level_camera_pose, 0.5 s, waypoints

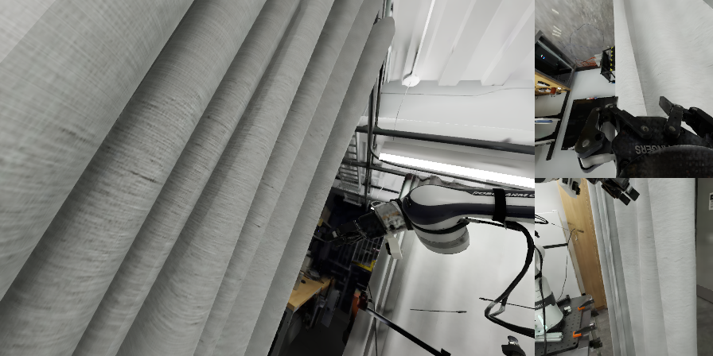R 221 -18 657, -58 70 42, -61 -3 -80, 88. Camera 495, -9 -19 98, 91 -42 0
R555495414442570542439497420088

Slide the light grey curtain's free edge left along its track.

R553488420428549548445500417088
